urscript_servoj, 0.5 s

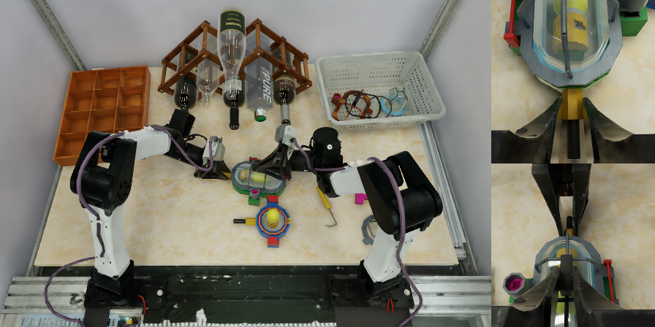R joints 21 102 37 47 -58 -13, 316 -41 97, 17 97 -15, 98 -18 -5, 12. L joints -18 118 70 -29 62 76, 331 59 24, -17 -88 -45, -98 20 -2, 20. Camera -153 -37 957, 48 4 -87, 0 -100 -4
servoj([0.3651, 1.7790, 0.6542, 0.8194, -1.0186, -0.2237]) # right
rq_move(220) # right
servoj([-0.3121, 2.0672, 1.2286, -0.4982, 1.0824, 1.3331]) # left
rq_move(197) # left

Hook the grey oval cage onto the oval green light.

servoj([0.3810, 1.7681, 0.6095, 0.8572, -0.9800, -0.2663]) # right
rq_move(255) # right
servoj([-0.3137, 2.0661, 1.2273, -0.4946, 1.0596, 1.3200]) # left
rq_move(255) # left
